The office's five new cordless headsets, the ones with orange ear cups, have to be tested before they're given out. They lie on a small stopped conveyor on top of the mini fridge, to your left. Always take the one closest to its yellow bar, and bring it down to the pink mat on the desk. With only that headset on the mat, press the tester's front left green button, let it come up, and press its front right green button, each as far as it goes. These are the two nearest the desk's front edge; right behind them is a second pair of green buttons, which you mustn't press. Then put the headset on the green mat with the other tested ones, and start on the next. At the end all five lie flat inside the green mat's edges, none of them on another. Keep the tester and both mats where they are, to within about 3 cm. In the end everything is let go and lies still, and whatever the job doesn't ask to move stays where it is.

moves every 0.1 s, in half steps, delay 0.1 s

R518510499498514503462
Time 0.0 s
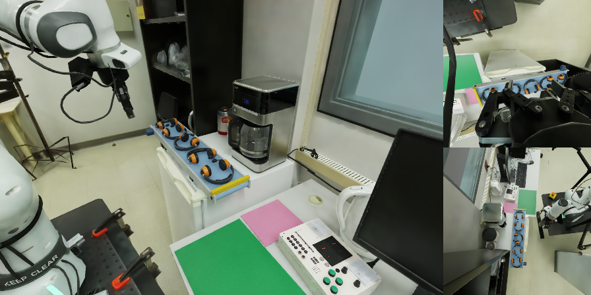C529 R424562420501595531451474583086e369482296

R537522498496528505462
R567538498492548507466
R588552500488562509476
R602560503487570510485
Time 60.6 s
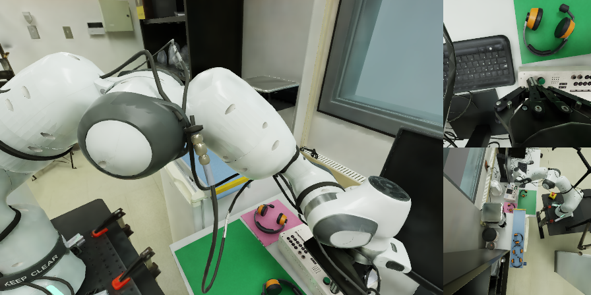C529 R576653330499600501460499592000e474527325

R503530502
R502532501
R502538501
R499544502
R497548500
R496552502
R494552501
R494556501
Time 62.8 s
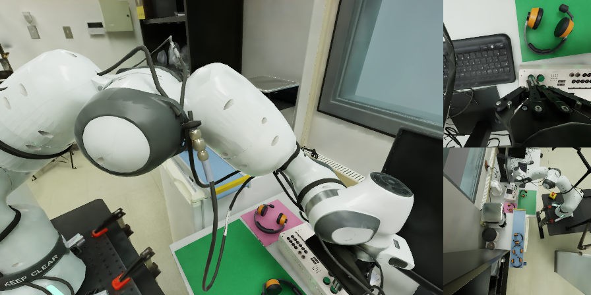C529 R576648330500600501459499591000e472524326

R389472604497484500540
R381484631496482499540
R401490648495472496540
R423492655495462496538
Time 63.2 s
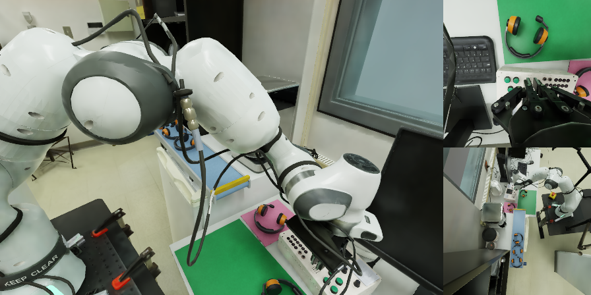C529 R562647353498600503448497585026e468516333

R456492655494454495529
R481494652495448494520
R497498652495446494511
R511502653495444494500
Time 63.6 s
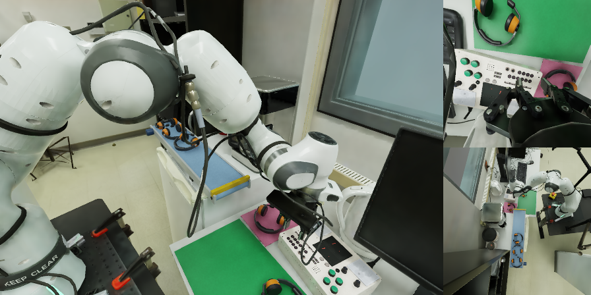C529 R557646376498600503431497572051e466516341

R517526639494456495500
R522548625492466497500
R522558590492480497500
R524560561492488497500
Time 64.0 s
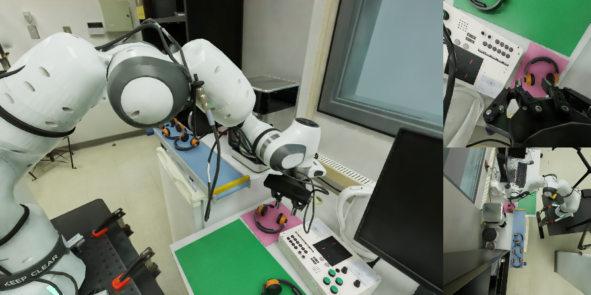C529 R557649397498600503419497558051e467522348

R522544527494492495500
R522526507494496495500
R518510496494496495500
R514500495494496495500
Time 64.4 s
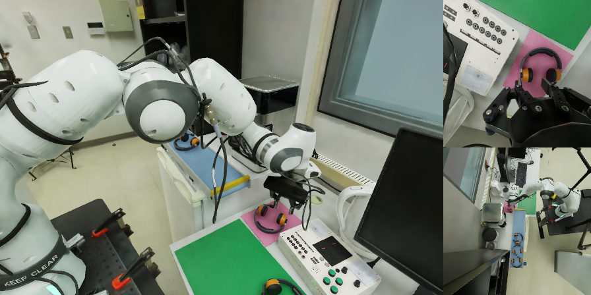C529 R559654401498600503418497557051e469529352

R510498493492496497500
R508500493492496497500
R505502494494498498500
R502504497
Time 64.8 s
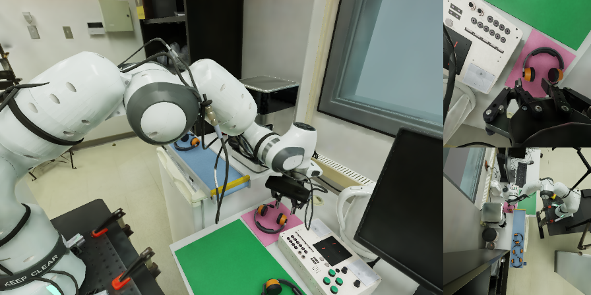C529 R560654401499600501417499555051e469530352

hold
hold
hold
hold
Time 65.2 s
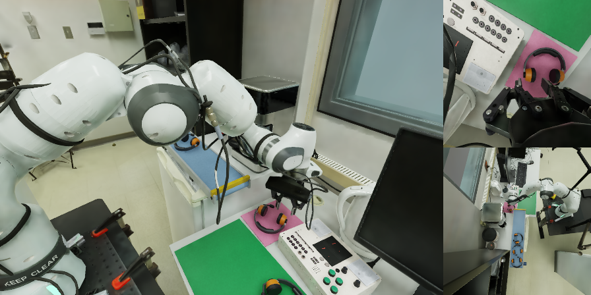C529 R560654401499600500416499555051e469530352

hold
hold
hold
hold
